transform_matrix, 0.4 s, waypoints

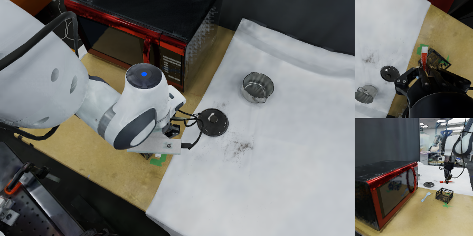R 526 -95 119, 3 0 -100, -59 80 -2, 16. Camera 347 -321 830, 34 29 -89, 65 -76 0
matrix: -0.804 -0.593 0.029 0.526 -0.594 0.805 -0.004 -0.095 -0.021 -0.020 -1.000 0.119; gripper: 0.016

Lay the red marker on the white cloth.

matrix: -0.995 -0.104 0.001 0.559 -0.104 0.995 -0.002 -0.225 -0.001 -0.002 -1.000 0.082; gripper: 0.000
